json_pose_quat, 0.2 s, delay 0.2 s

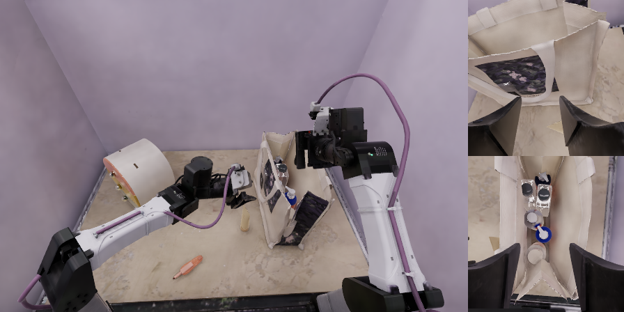R 350 -285 373, 77 6 -63, 8 -100 1, 67. L 314 -119 276, 18 -96 -20, -95 -12 -30, 52. Camera -86 -33 839, 70 -5 -71, -5 -100 2
{"right": {"position": [0.350, -0.285, 0.373], "rotation": [0.012, -0.902, -0.038, -0.430], "gripper": 0.067}, "left": {"position": [0.314, -0.119, 0.276], "rotation": [0.324, 0.514, -0.579, 0.544], "gripper": 0.052}}

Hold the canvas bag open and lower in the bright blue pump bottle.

{"right": {"position": [0.348, -0.286, 0.375], "rotation": [0.011, -0.901, -0.037, -0.433], "gripper": 0.068}, "left": {"position": [0.313, -0.108, 0.247], "rotation": [0.322, 0.538, -0.587, 0.513]}}
